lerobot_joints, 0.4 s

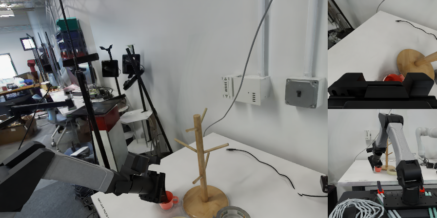R joints 14 132 84 7 -1 -13, 549 127 24, 73 20 -65, 38 -91 15, 41. Camera 299 -411 578, 49 81 -32, 82 -55 -15
{"j1.pos": 13.5, "j2.pos": 131.9, "j3.pos": 84.3, "j4.pos": 7.0, "j5.pos": -1.4, "j6.pos": -12.5, "grip.pos": 55}

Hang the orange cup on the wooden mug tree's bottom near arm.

{"j1.pos": 13.8, "j2.pos": 132.5, "j3.pos": 86.4, "j4.pos": 7.1, "j5.pos": -1.2, "j6.pos": -12.4, "grip.pos": 55}
